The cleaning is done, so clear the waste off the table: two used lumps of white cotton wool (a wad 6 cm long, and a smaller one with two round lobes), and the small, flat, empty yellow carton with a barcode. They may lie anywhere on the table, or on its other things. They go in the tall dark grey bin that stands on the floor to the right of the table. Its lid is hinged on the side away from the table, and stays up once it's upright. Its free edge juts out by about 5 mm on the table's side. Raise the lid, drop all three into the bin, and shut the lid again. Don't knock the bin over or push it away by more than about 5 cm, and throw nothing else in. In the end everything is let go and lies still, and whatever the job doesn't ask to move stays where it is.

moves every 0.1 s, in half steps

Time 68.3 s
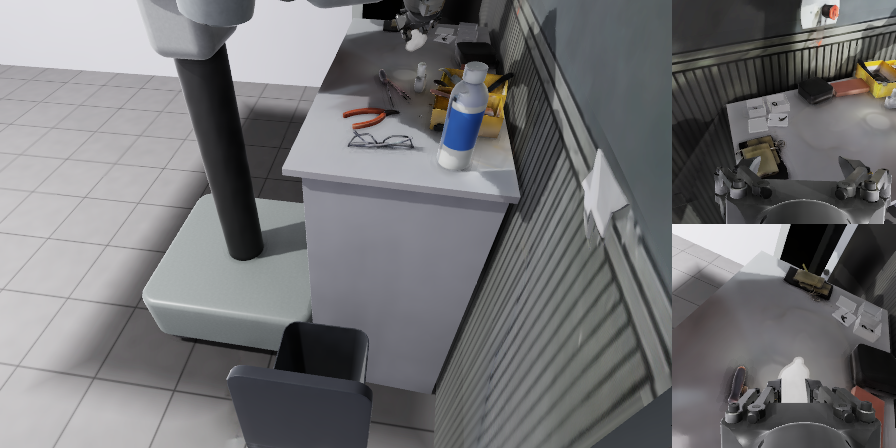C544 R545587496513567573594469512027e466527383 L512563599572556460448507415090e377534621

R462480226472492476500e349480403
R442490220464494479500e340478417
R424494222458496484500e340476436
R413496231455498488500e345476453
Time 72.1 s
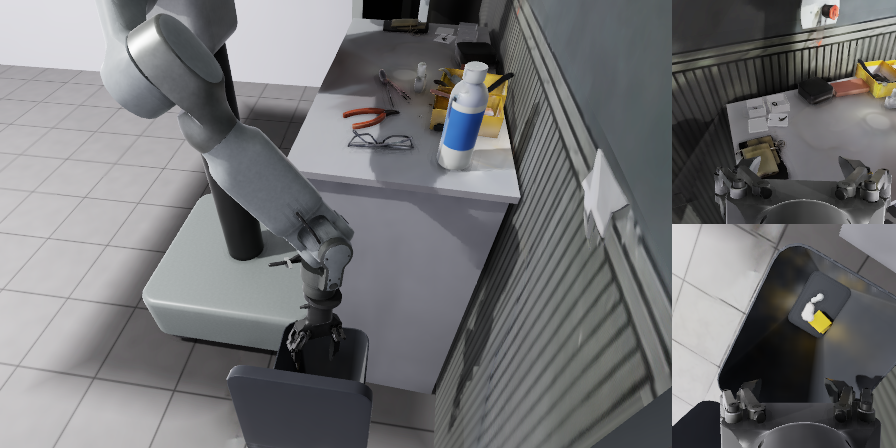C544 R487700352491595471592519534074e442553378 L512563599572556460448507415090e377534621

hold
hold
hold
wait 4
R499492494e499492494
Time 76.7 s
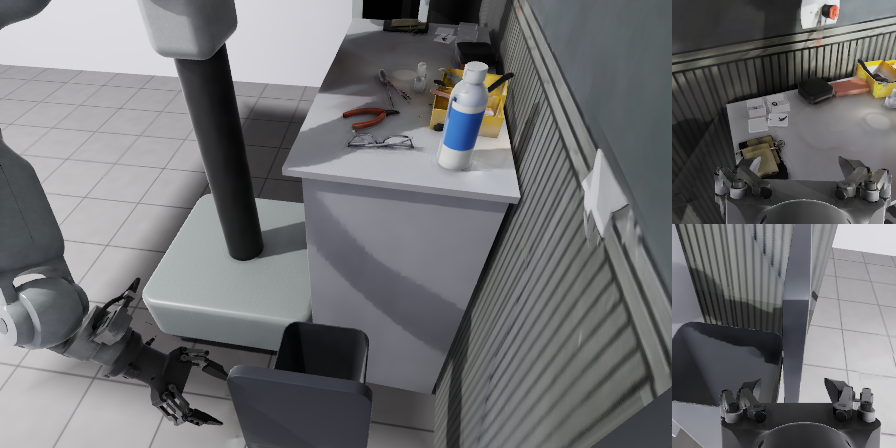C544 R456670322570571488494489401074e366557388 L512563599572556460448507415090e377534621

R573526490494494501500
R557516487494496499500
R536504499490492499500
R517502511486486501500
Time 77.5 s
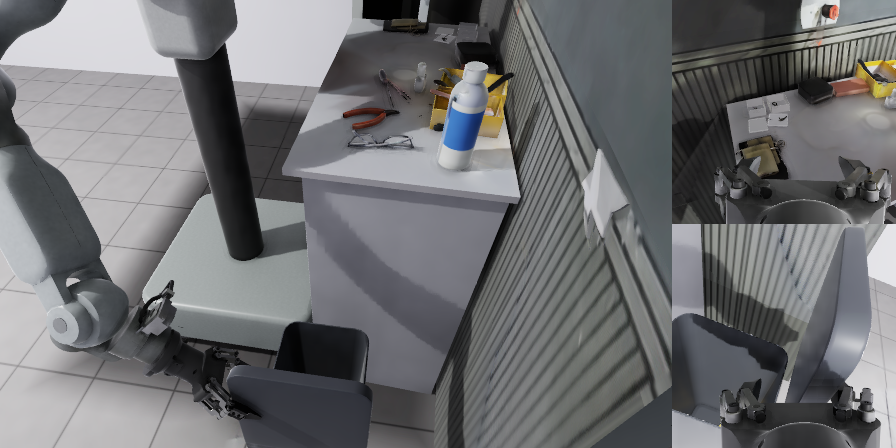C544 R469674325571569487509472404074e372561387 L512563599572556460448507415090e377534621

R505508532486484501500
R507508532486484501500
R510514541478480502500
R512520551472474502500
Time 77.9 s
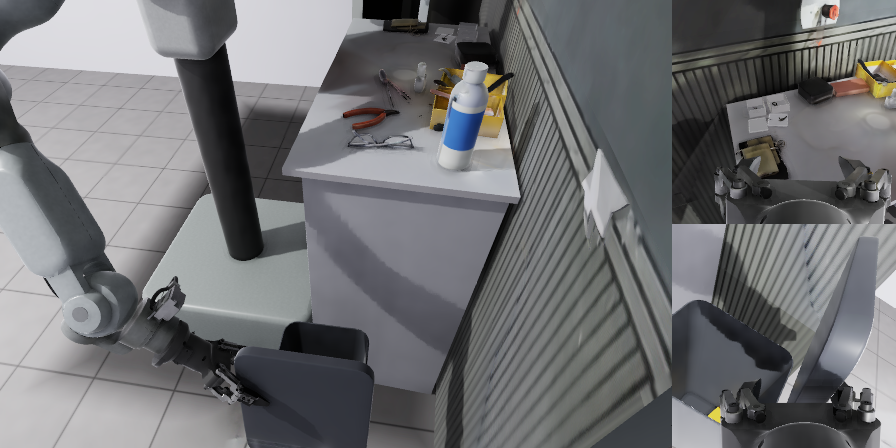C544 R471676331573567486523457413074e371561387 L512563599572556460448507415090e377534621

R511526563474472500500
R511530559474474500500
R511534555474478500500e497532530
R515532553476478500500e497540536
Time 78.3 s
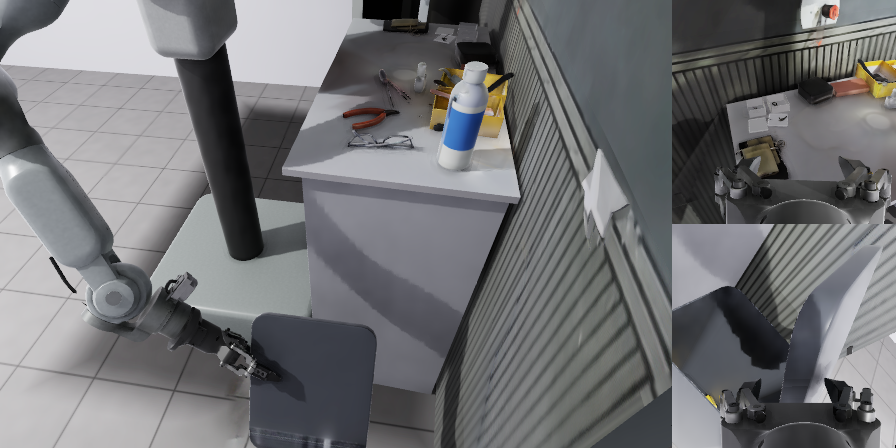C544 R472682341574566486537443427074e371563390 L512563599572556460448507415090e377534621

R514534547478480498500
R516536541478480498500
R511542537476482500500
R511544535476482500500e514548541
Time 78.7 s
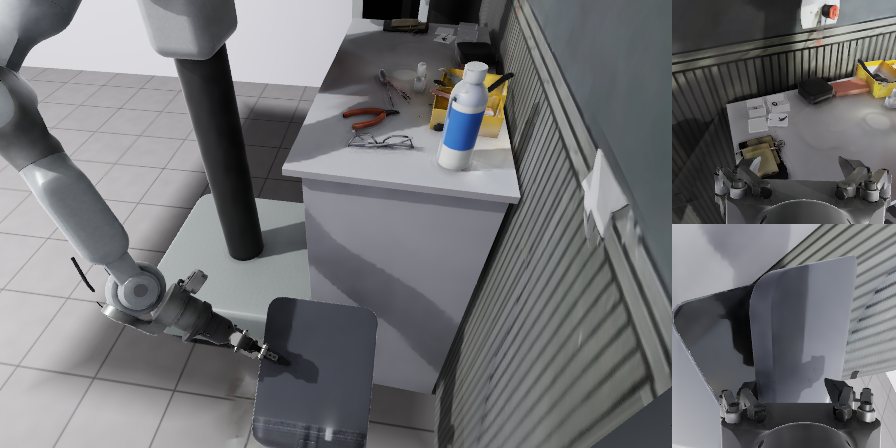C544 R474691351577563487549430448074e373571395 L512563599572556460448507415090e377534621

R509546533478482498500e518554549
R508546525480486496500
R508548521478486498500
R508550519476484500500
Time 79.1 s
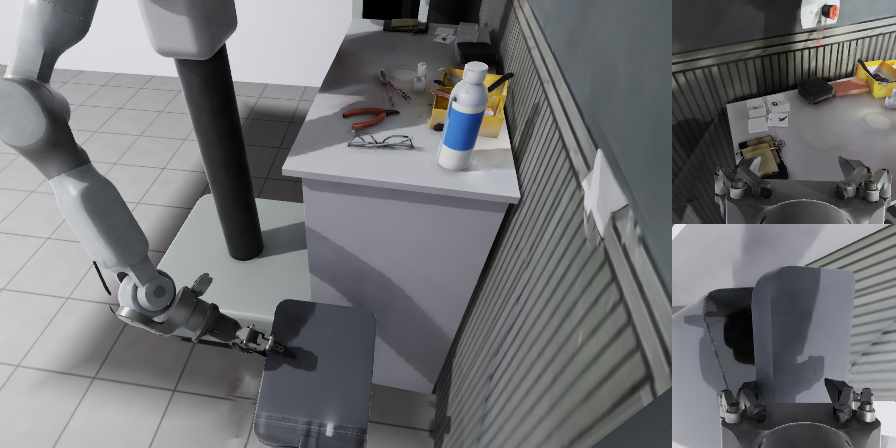C544 R474701357579560486553422467074e378580402 L512563599572556460448507415090e377534621

R499540516478484500500e533538533
R489530513478486500500e523532534
R464518507484494497500
R447516513488494501500
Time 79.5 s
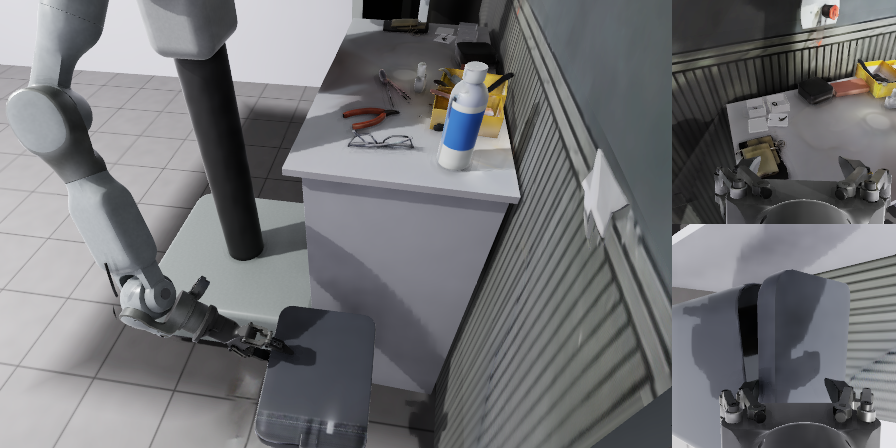C544 R471706359581557486554418483074e381584407 L512563599572556460448507415090e377534621

R457512508494496503500
R447472509e435480518
R435430512e391450517
R444444505
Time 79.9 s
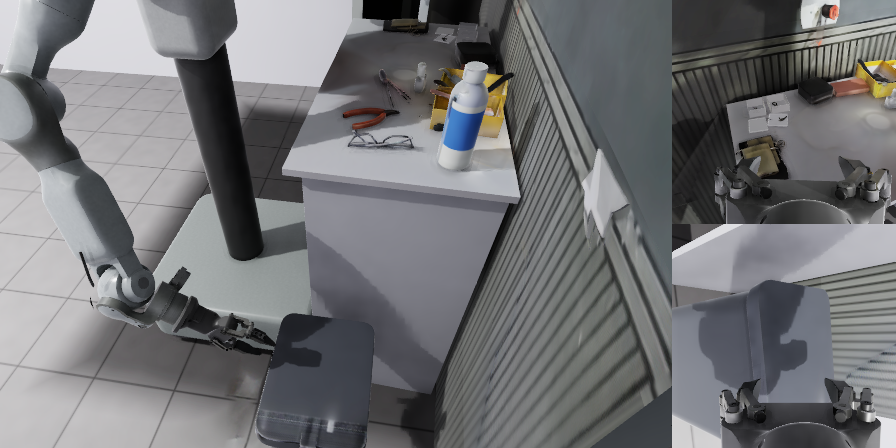C544 R461700361581557486555418484074e370580409 L512563599572556460448507415090e377534621

R470482503
R500496498
R502496496
R502498496
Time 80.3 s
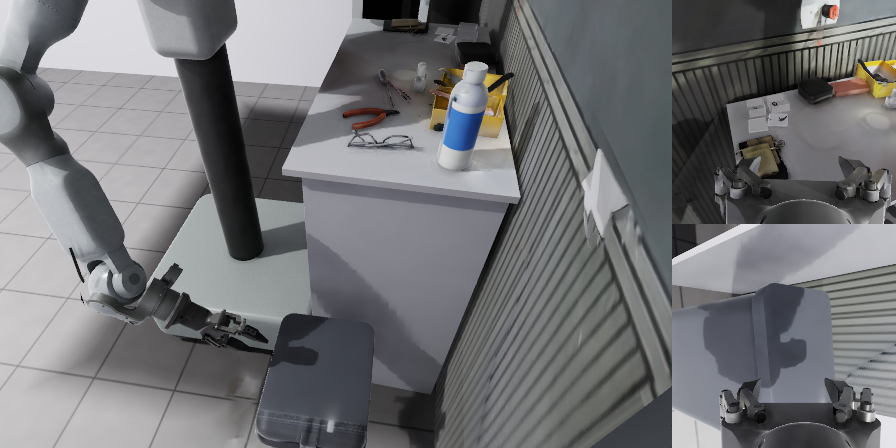C544 R459699362581558486556418484074e367578409 L512563599572556460448507415090e377534621

R502498496
hold
hold
hold
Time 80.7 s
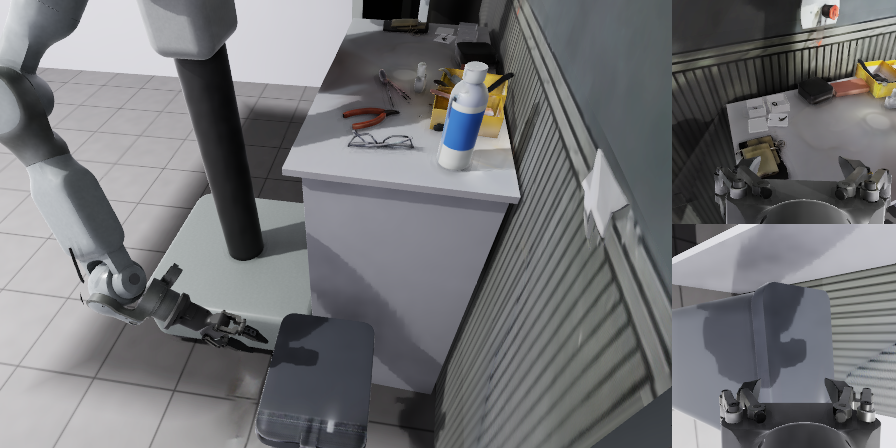C544 R459698362581558486556418485074e367578409 L512563599572556460448507415090e377534621

hold
hold
hold
hold
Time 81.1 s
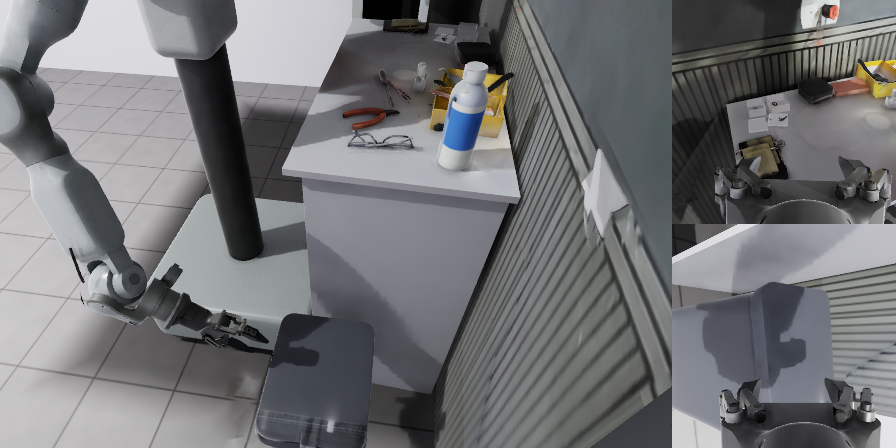C544 R459698361581557486556418485074e367578409 L512563599572556460448507415090e377534621

hold
hold
hold
hold
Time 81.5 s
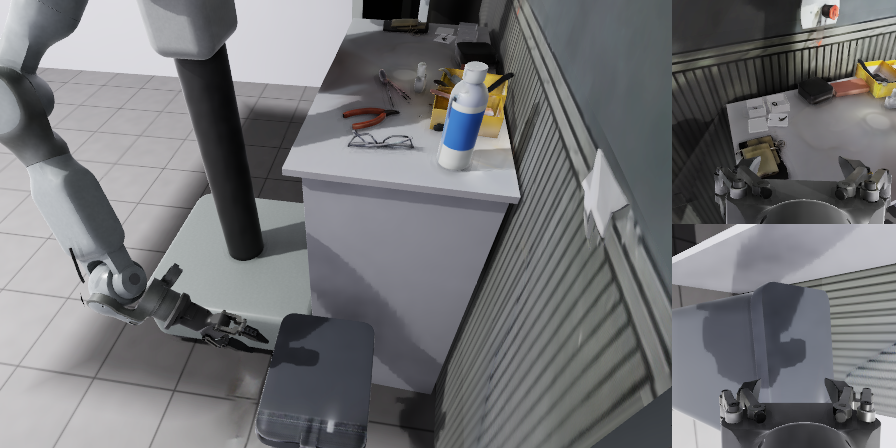C544 R459698361581557486556418485074e367578409 L512563599572556460448507415090e377534621

done
